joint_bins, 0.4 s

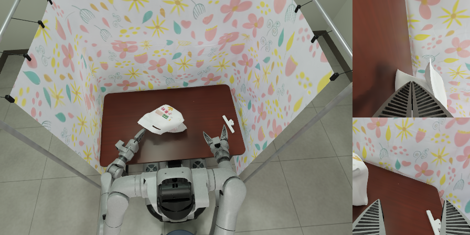R joints -154 17 4 -168 -29 -19 27, 365 -262 205, 93 0 -36, 12 -94 32, 119. L joints 121 19 -18 -111 -108 39 -4, 463 190 75, 85 -51 -16, 14 -8 99, 0. Camera -199 -3 1386, 49 -2 -87, -8 -100 -2

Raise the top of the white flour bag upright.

128 128 128 128 128 128 128 253 115 130 136 134 128 129 132 0
